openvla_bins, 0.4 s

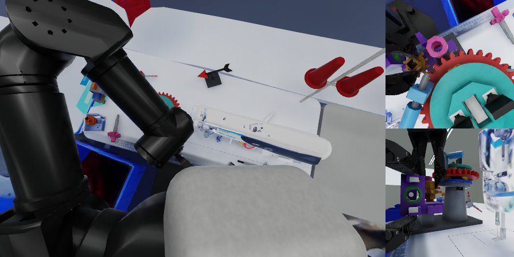R -65 107 763, -74 -66 13, 0 19 98, 77. L -90 58 745, -9 10 99, 68 -72 13, 26. Camera 863, 0 -20 -98

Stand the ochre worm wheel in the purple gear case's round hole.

128 128 128 128 128 128 173 128 129 132 128 128 128 34
